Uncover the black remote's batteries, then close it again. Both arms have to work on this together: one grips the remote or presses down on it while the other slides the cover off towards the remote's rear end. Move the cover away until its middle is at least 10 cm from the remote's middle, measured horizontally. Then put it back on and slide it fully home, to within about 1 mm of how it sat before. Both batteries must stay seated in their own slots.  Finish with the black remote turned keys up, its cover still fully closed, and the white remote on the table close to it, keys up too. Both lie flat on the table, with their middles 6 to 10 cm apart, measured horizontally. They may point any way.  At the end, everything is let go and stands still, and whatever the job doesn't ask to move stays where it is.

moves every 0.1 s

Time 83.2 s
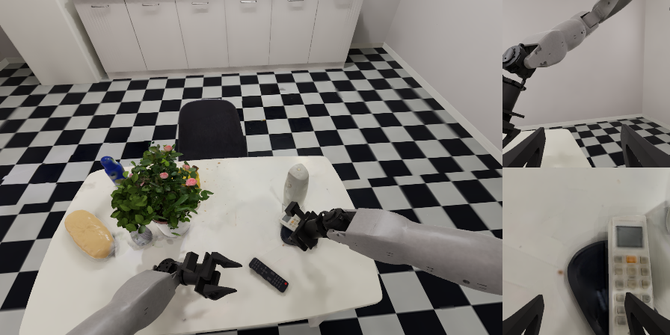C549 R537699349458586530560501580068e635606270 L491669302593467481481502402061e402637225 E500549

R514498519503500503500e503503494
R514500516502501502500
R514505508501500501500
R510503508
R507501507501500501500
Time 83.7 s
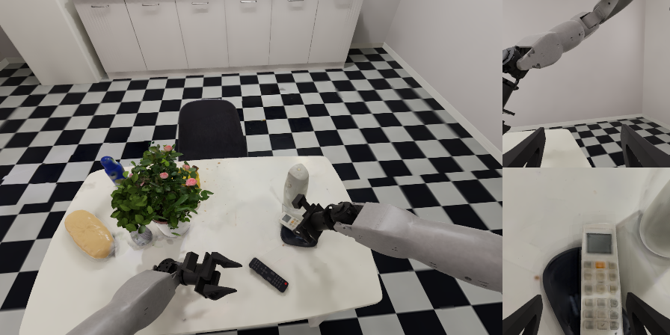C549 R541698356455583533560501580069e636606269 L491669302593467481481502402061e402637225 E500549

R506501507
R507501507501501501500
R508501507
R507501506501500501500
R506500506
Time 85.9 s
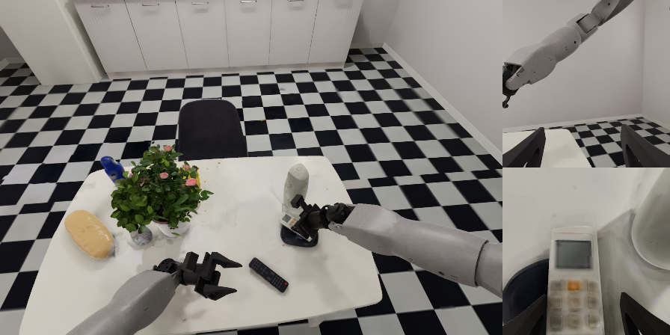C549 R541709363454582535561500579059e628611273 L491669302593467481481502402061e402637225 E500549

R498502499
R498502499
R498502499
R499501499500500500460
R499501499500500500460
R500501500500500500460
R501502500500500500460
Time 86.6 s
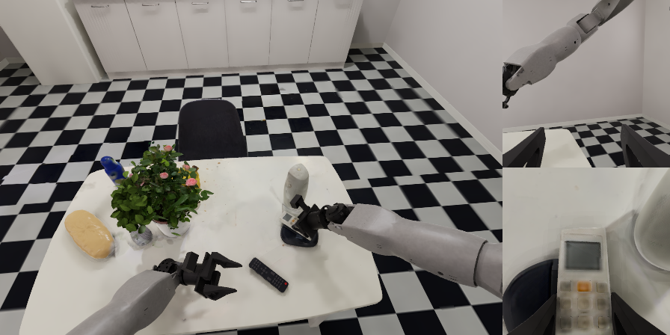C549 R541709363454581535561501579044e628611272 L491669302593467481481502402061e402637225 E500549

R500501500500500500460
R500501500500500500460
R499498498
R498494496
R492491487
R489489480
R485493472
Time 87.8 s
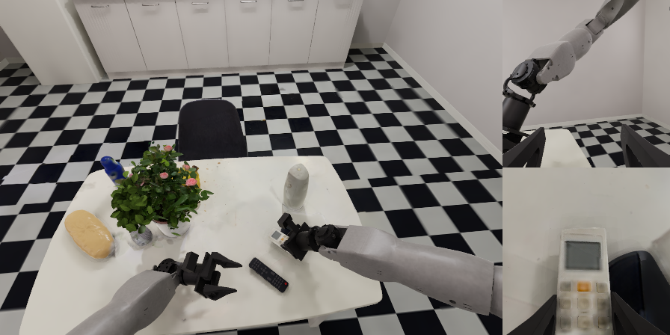C549 R528707342454582535561501579044e631615265 L491669302593467481481502402061e402637225 E500549

R488506478
R491509483500499501490
R493508488
R495507492
R495506496
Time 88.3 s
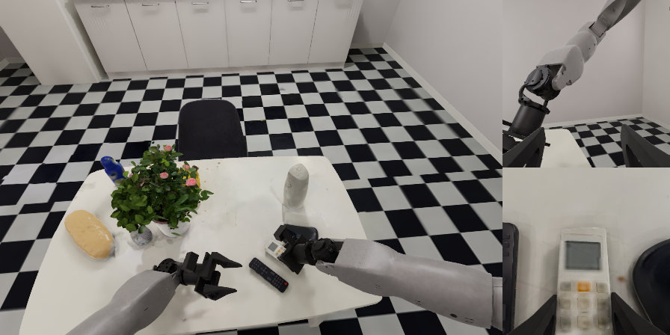C549 R525711335454582534561502579044e631618262 L491669302593467481481502402061e402637225 E500549

R495506498
R496507499
R498508499
R499507500
R499506500
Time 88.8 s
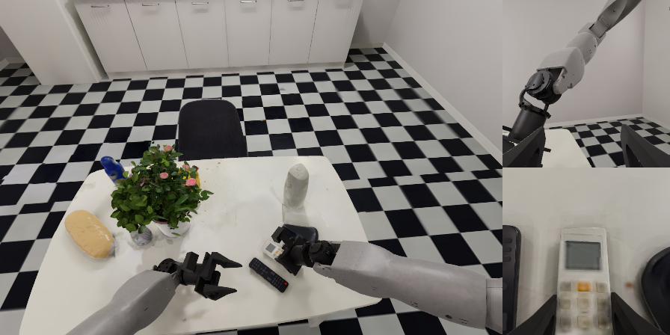C549 R523712335453581534561501580044e630619262 L491669302593467481481502402061e402637225 E500549

R499505500
R500504500
R501503500e498505497
R500503500e498505497
R500503499
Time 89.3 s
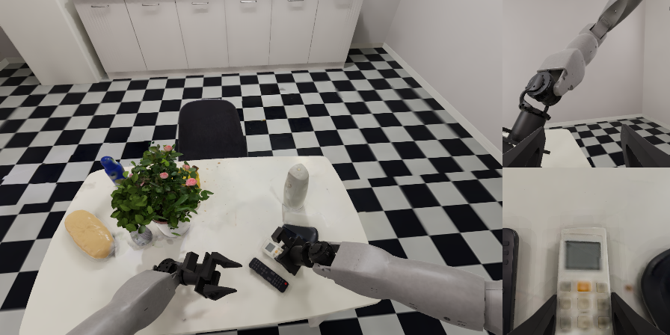C549 R523713335453580536561501579044e629620261 L491669302593467481481502402061e402637225 E500549

R501502500
hold
R501502500
hold
R500501501500500499519
R501501500500500499519
R500501500500500500517
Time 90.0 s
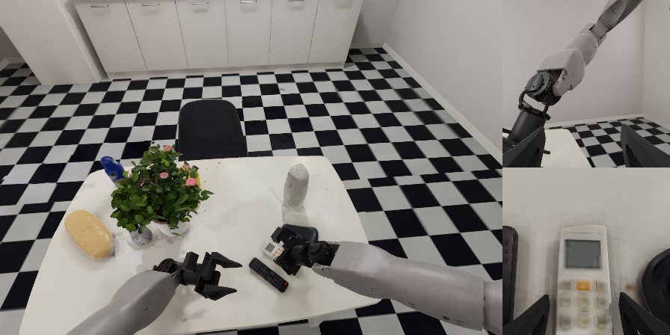C549 R523713335453581535561501580059e629620261 L491669302593467481481502402061e402637225 E500549

hold
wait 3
R501497500
R501493499
R502483497
R505475495
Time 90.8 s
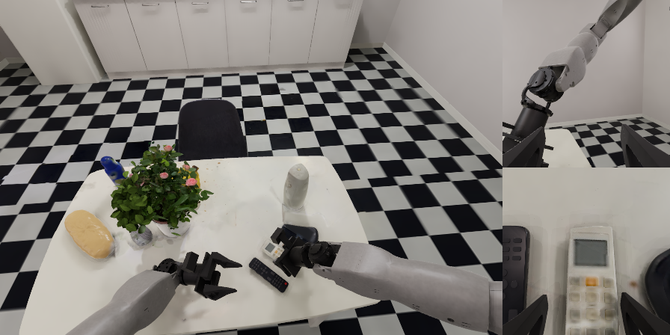C549 R523710333453581534560501580060e631619260 L491669302593467481481502402061e402637225 E500549

R509469491502500502500
R511467487503500504500
R513467482503500505500
R514467481503501505500
R511476484502501503500e520492479
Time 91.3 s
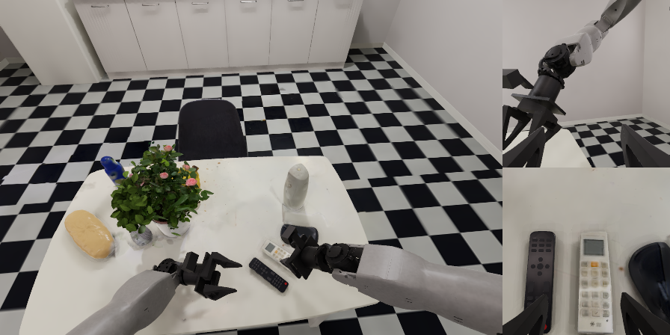C549 R528692327448576539560501580060e642612254 L491669302593467481481502402061e402637225 E500549

R508485487501500502500e513497483
R503496491
R501502494
hold
hold
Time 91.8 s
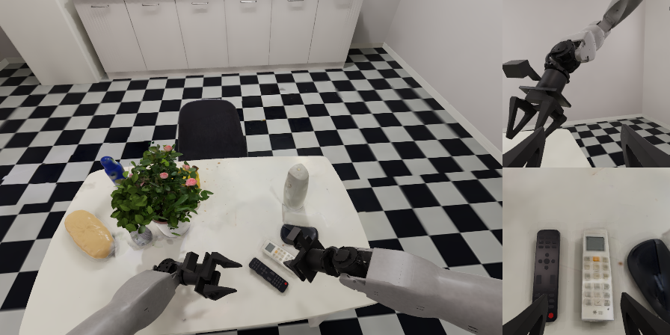C549 R529690325447575540560501580060e645611250 L491669302593467481481502402061e402637225 E500549

hold
hold
hold
hold
hold
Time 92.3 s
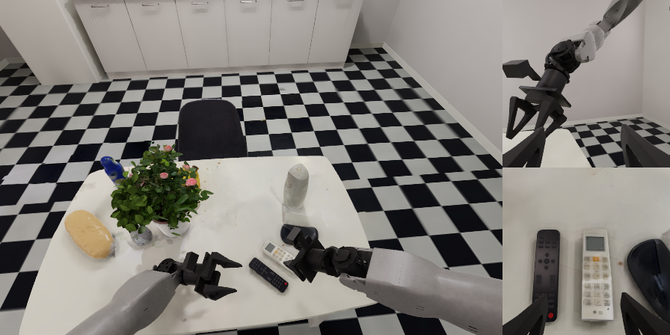C549 R529690325447575540560501580060e645611250 L491669302593467481481502402061e402637225 E500549

hold
hold
hold
hold
hold
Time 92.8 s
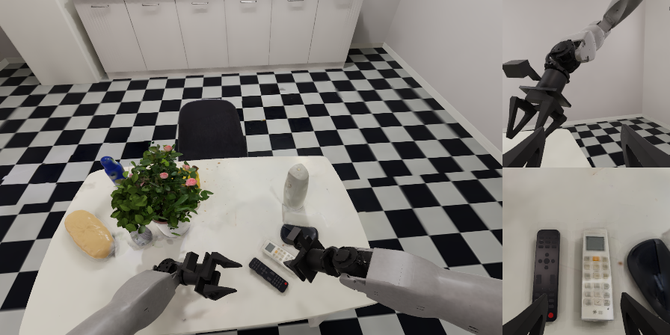C549 R529690325447575540560501580060e645611250 L491669302593467481481502402061e402637225 E500549

done
